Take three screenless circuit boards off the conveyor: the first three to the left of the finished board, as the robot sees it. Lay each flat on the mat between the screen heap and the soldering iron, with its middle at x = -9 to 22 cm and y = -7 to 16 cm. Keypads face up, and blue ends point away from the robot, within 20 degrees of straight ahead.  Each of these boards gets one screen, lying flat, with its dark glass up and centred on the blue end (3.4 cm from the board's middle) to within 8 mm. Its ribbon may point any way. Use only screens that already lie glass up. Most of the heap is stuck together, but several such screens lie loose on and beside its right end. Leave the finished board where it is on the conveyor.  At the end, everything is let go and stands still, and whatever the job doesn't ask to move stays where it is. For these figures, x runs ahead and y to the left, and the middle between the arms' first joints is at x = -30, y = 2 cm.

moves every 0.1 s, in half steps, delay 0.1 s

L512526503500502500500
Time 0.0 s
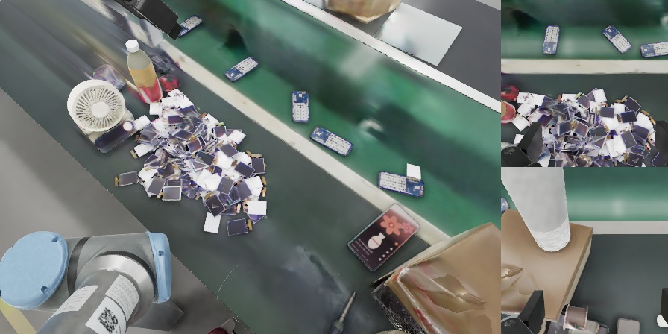C561 R615583228532588536577498436087 L470582355532587538576501435088

L524550505498504501500
L546596508495518504500
L557618509492530509500
L570640509490548513500
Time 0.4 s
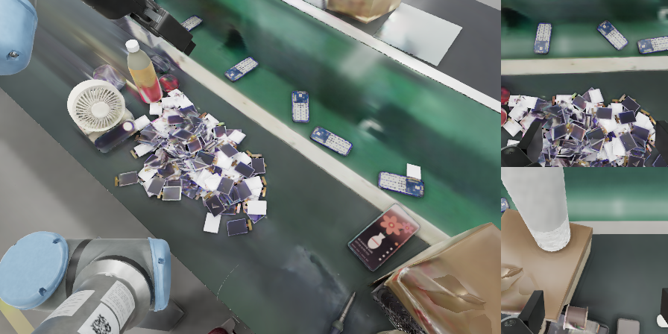C561 R615583228532588536577498436087 L477597356534588533569500428088

L576640510488556517500
L581638511488560517500
L584634511489558518500
L585626513492556519500
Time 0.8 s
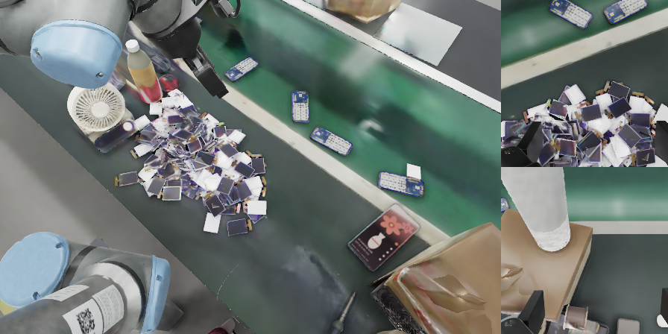C561 R615583228532588536577498436087 L491622358532594514539500408088

L587620514495554519500
L591606516497552520500
L592600515499552518500
L598592516499552518500
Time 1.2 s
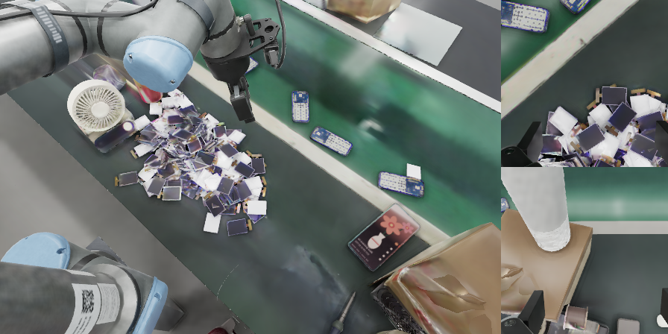C561 R615583228532588536577498436087 L507642361523597502506501400088

L602590518499552518500
L609582520502550519500
L611578521503550518500
L614566521505550516500
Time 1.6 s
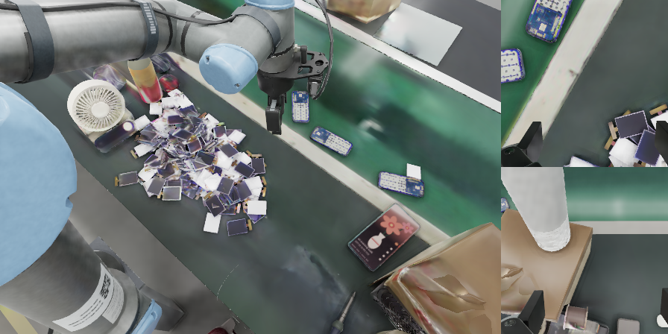C561 R615583228532588536577498436087 L527658364511599497474500404088

L614560521507550515500
L617550521507542515500
L619548520507534512500
L601536516503520508500
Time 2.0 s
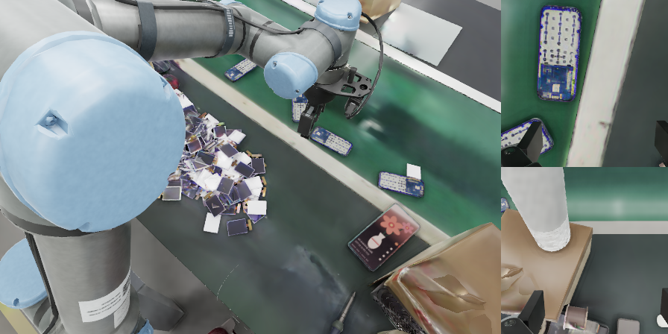C561 R615583228532588536577498436087 L548668368501600499448500414088

L580528512502512503500
L540514507
L518506504
hold
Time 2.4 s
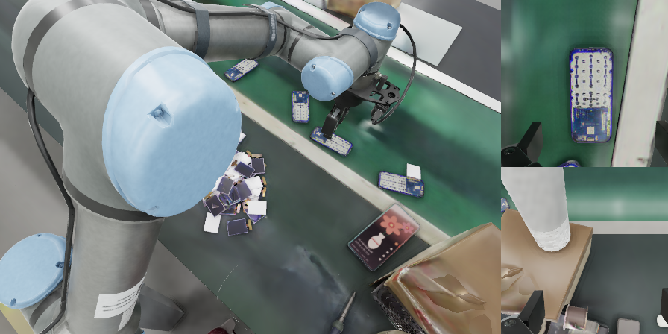C561 R615583228532588536577498436087 L558671370500600500444500417088

hold
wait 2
L503524500500500500481
L506546501500500500481
L507568500500500500481
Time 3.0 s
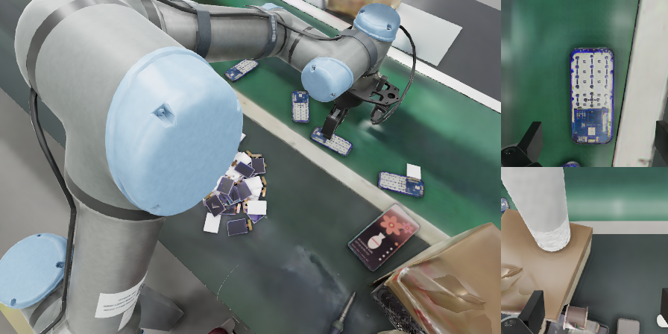C561 R615583228532588536577498436087 L559675370500600500444500417072

L508572497
L505560496
L502544499
L500526500
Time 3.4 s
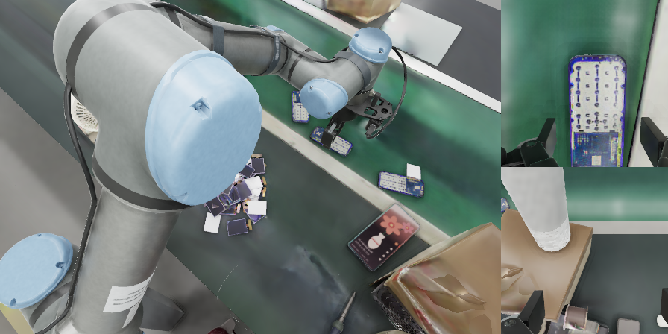C561 R615583228532588536577498436087 L560686370500600500444500417069

L500520500
L499510498
L499506498
hold
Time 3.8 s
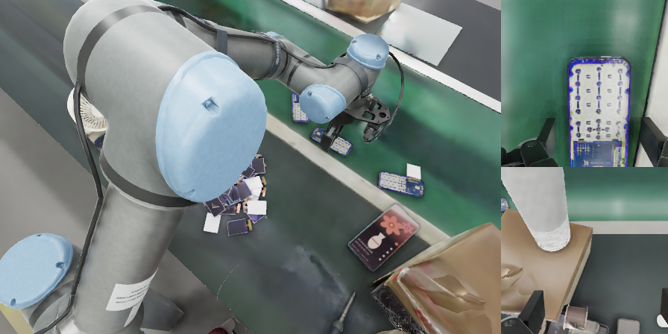C561 R615583228532588536577498436087 L560688370500600500444500417069

hold
hold
L502500499500500500460
L502500499498500501460
L502500499498500501460
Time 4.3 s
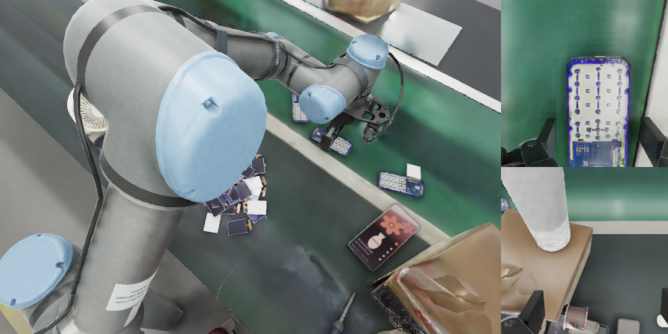C561 R615583228532588536577498436087 L560688370499600500444500417050

L500500500500500500460
L500500500499500498460
L500500500499500498460
L502500499500500500460
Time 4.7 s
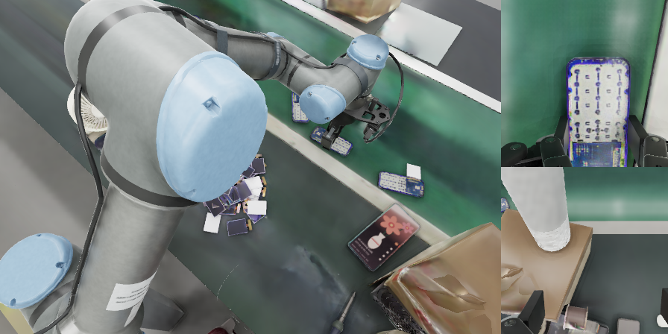C561 R615583228532588536577498436087 L560688370500600500444500417049

hold
hold
hold
hold
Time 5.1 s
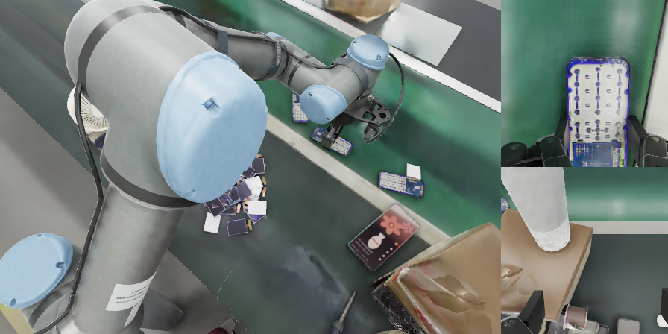C561 R615583228532588536577498436087 L560688370500600500444500417049

L499478498
L498456497
L496442478500504500490
L492444460500508500490
L487458427500532500490
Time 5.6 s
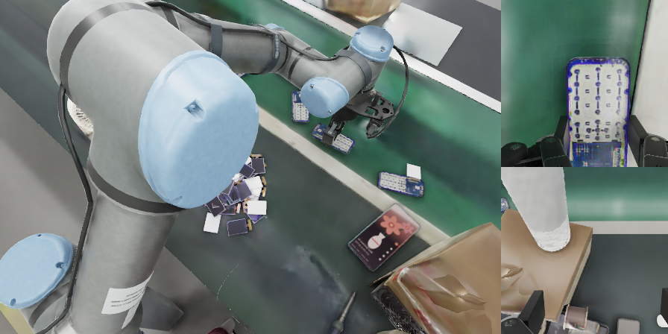C561 R615583228532588536577498436087 L559680366499600500442499418049

L482470408500552497490
L477484377500582497490
L474490361500598497490
L471494346500610500490
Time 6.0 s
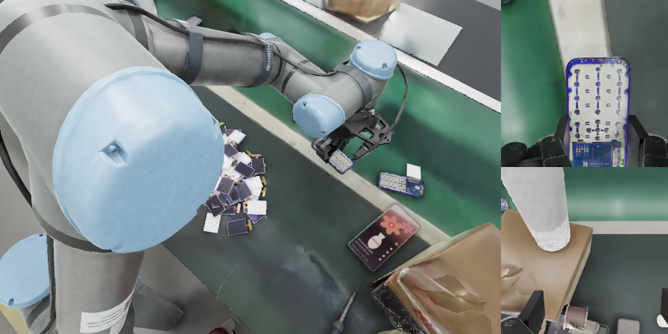C561 R615583228532588536577498436087 L554677342500600499408500460048

L471496346502610499490
L470496345502610499490
L471496346502612499490
L471496353500604500490
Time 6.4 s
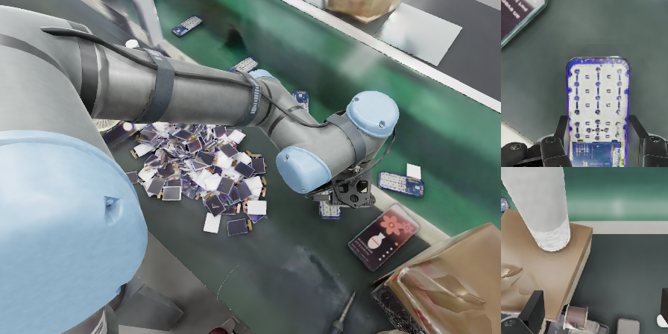C561 R615583228532588536577498436087 L549677317500600499402500521048

L473498359500598500490
L477510384502566499490
L482520403502540499490
L488534441502512499490
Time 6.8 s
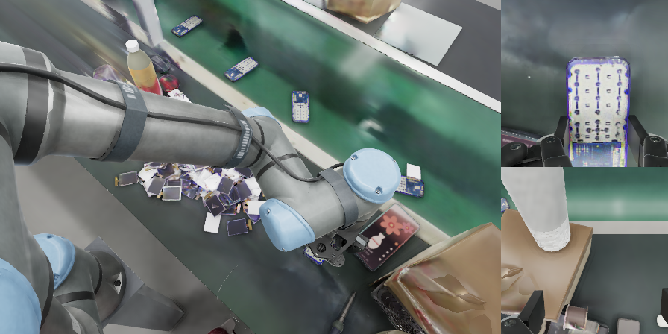C561 R615583228532588536577498436087 L544680293500600500423500564049

L494538462
L499536486
L500528493
L500516500
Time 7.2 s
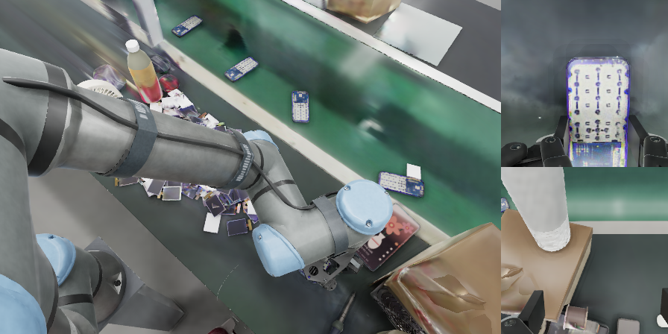C561 R615583228532588536577498436087 L544685290500600500424500565049

L499510498
L500504500500500500514
L500502500500500500510
L500500500500500500510
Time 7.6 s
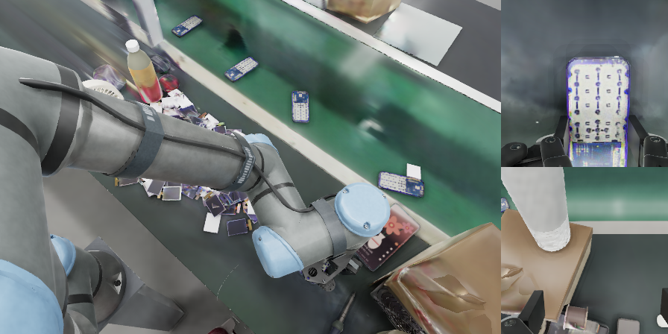C561 R615583228532588536577498436087 L543686290500600500424500565056

L500500500500500500506
hold
hold
hold
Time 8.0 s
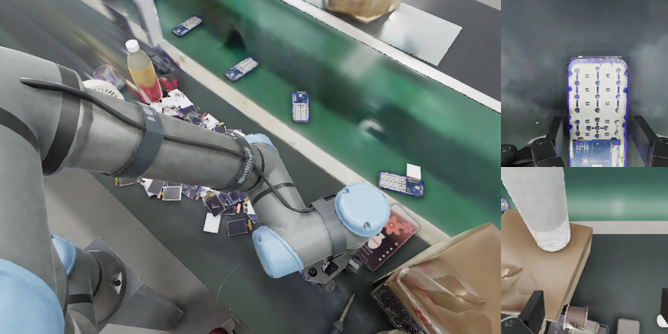C561 R615583228532588536577498436087 L543686290500600500424500565058

L500472503
L501444504
L501424524500498500500
L500428543500496500500
L498448577502490499500
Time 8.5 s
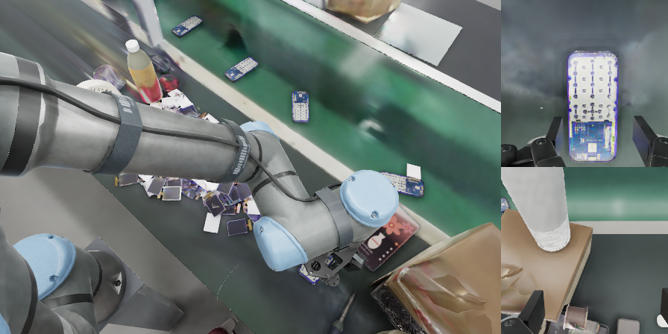C561 R615583228532588536577498436087 L543676293499600500423500564058

L500466596500484497500
L498486630500476500510
L497494648500472500510
L497502664500470500510
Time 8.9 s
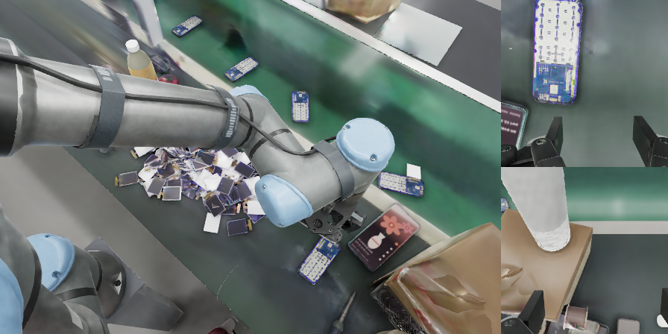C561 R615583228532588536577498436087 L543672315500600500415500553068

L495502665500470500500
L496502666500468500500
L494502663500468500500
L494502663500468500500
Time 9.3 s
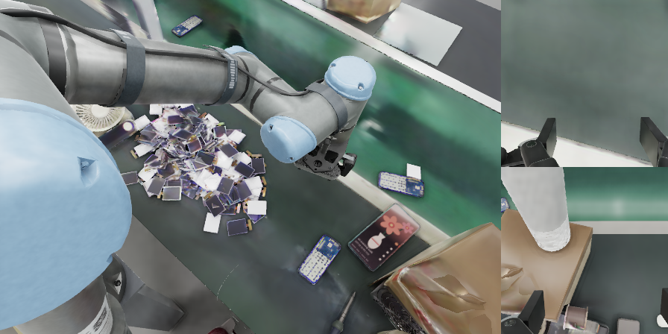C561 R615583228532588536577498436087 L542672345500600500406500535068

L495502665500470500500
L497502664500468500500
L495502665500468500500
L496502656500472500500
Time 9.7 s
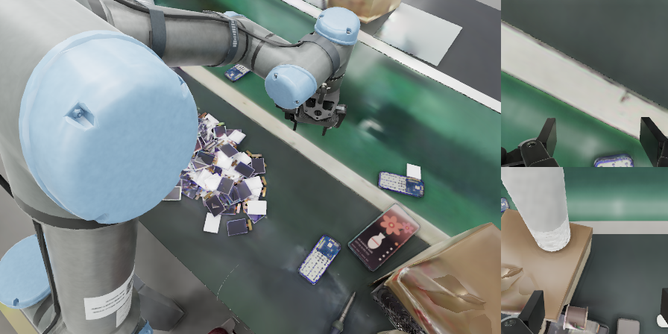C561 R615583228532588536577498436087 L542672375500600500401500516068

L494504650500478500500
L496504616500486500500
L496502591500492500500
L498502544
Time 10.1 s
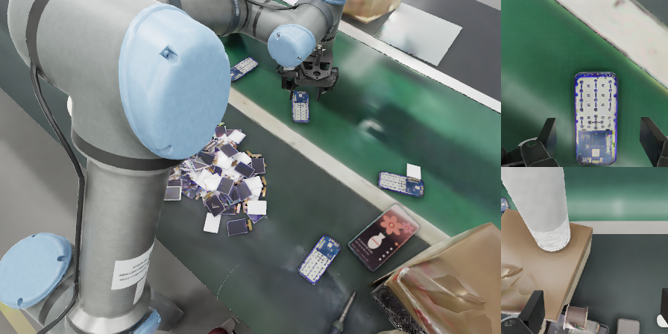C561 R615583228532588536577498436087 L541673399500600500400500505068

L497500520
hold
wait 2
L500520500
L500542500
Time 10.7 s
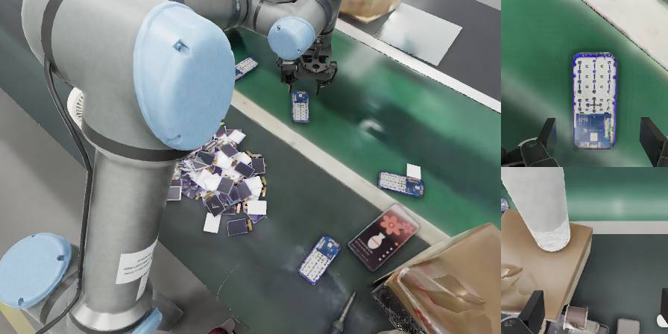C561 R615583228532588536577498436087 L541674400500600500400500505068

L500562500
L499568498
L500556497
L502542499
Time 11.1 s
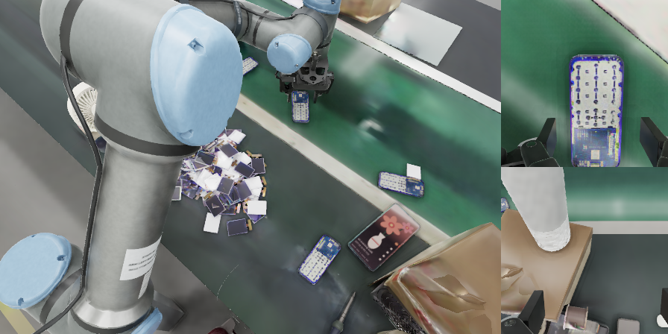C561 R615583228532588536577498436087 L541684400500600500400500505068

L500526500
L500520500
L499510498
L502506499
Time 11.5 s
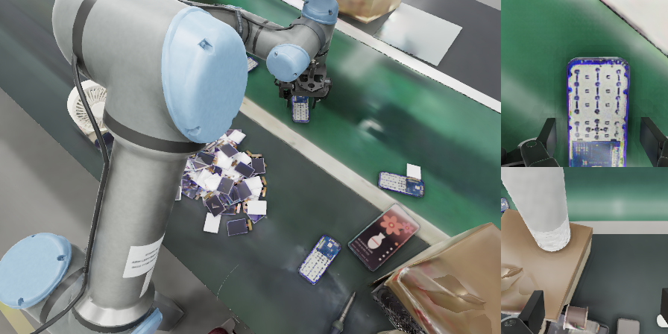C561 R615583228532588536577498436087 L541688400500600500400500505068

hold
hold
hold
hold
L500500500500500500460
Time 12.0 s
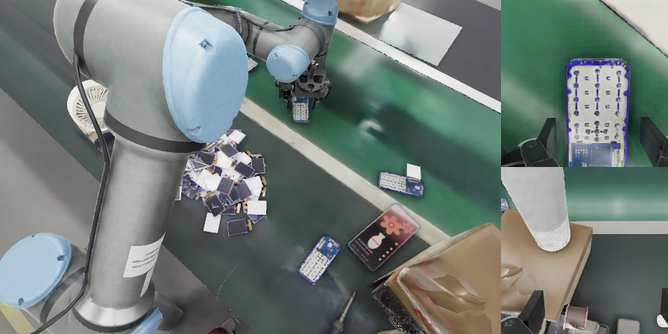C561 R615583228532588536577498436087 L541688400500600500400500505068

L500500500500500500460
L500500500500500500460
L500500500500500500460
L500500500500500500460
